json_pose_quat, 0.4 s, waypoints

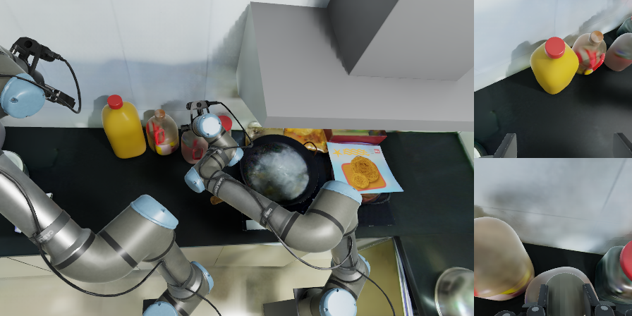R 713 181 245, 56 11 -82, 19 -98 -1, 34. L 580 572 564, 33 -18 -93, -42 -91 2, 88. Camera 14 211 1292, 46 -16 -87, -7 -99 14
{"right": {"position": [0.713, 0.181, 0.245], "rotation": [0.031, -0.950, -0.089, -0.296], "gripper": 0.034}, "left": {"position": [0.580, 0.572, 0.564], "rotation": [0.052, 0.959, -0.210, 0.184], "gripper": 0.088}}

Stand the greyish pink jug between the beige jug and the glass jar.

{"right": {"position": [0.737, 0.181, 0.242], "rotation": [0.029, -0.953, -0.080, -0.292], "gripper": 0.000}, "left": {"position": [0.580, 0.571, 0.564]}}
